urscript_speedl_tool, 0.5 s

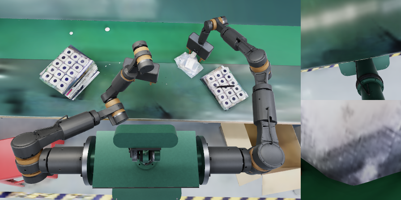R 282 1110 661, 0 100 0, -74 -1 67, 71. L -25 894 401, 1 100 0, 98 -1 -22, 72. Camera 1122, 1 94 33, 100 -1 0

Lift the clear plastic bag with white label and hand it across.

speedl(in_tool([0.056, 0.006, 0.000, 0.00, 0.01, -0.05]), a=5) # right
rq_move(9) # right
speedl(in_tool([0.000, 0.000, 0.000, 0.00, 0.00, 0.00]), a=5) # left
rq_move(0) # left
